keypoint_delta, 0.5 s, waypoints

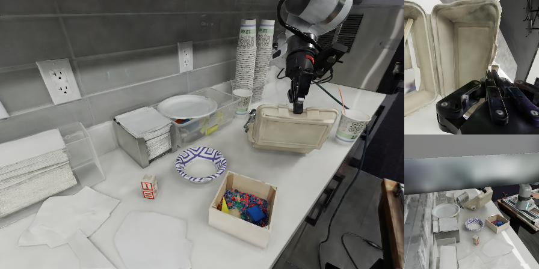R 271 241 502, -13 68 -72, -11 -73 -67, 5. Camera 432, 0 54 84, 100 0 0

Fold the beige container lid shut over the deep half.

R505517539496471475498476486
